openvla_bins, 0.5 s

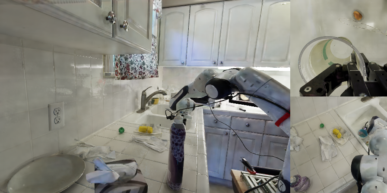R 264 332 1154, -13 99 -3, 44 9 90, 7. Camera 575, 3 -99 -16

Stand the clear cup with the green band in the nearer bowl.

128 128 128 128 128 128 21
